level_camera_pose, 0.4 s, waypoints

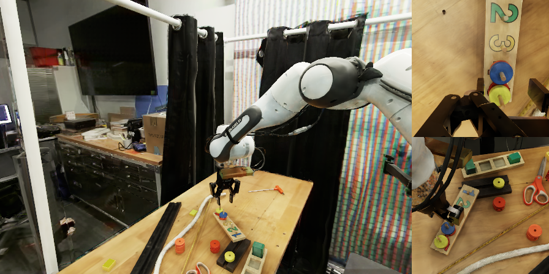R 71 498 787, -2 99 -11, -94 -6 -34, 52. Camera 597, -1 24 97, 100 3 0
R518625447498599489406494466052

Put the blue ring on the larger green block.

R516634447497599489406493466053
